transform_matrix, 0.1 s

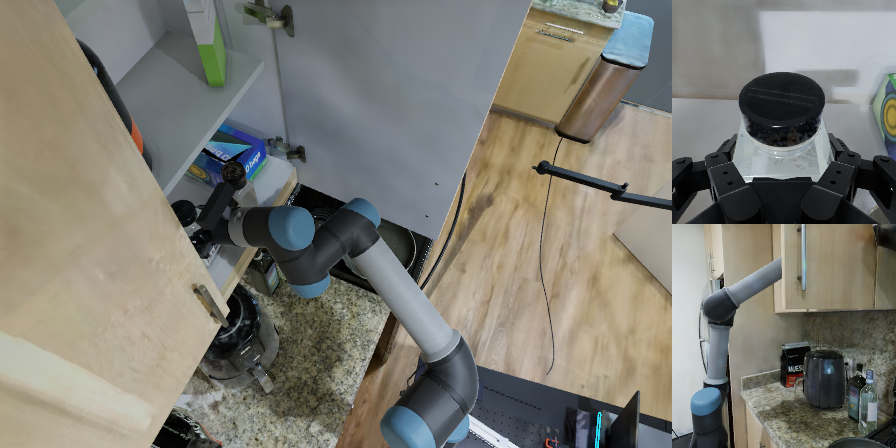R 676 97 763, 84 22 -50, 25 -97 0, 70. Camera 152 326 1603, 29 -42 -86, -82 -57 0
matrix: 0.481 0.248 0.841 0.676 0.123 -0.969 0.216 0.097 0.868 -0.001 -0.497 0.763; gripper: 0.070

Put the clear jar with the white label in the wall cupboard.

gripper: 0.036
